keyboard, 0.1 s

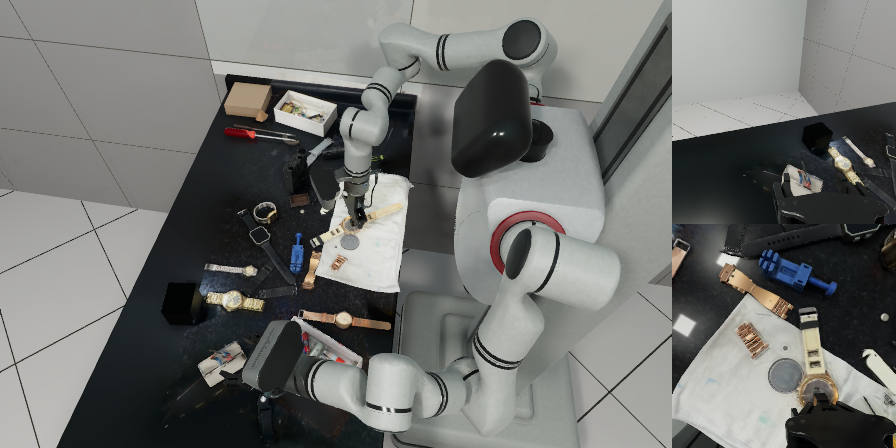R 47 946 679, 0 100 1, -38 -1 92, 0. L -166 781 273, -71 60 36, 45 -1 89, 63. Camera 966, 0 82 58, 100 0 0

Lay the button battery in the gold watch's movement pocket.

R> r1
